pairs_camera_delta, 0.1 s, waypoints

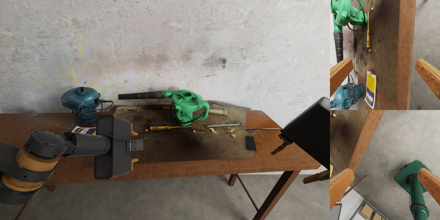R 292 125 361, -22 65 73, 61 68 -42, 72. L -97 116 496, 29 24 93, 6 96 -27, 72. Base. Head 0 33. Camera 564, 0 -84 -55

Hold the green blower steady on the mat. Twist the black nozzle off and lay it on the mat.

R: position x=-1 y=+1 z=+1 rotation rx=+0.1 ry=-0.2 rz=+0.0 | L: position x=+0 y=-1 z=+0 rotation rx=+0.0 ry=+0.2 rz=+0.1 | base forward=+5 left=-1 turn_left=+0.0
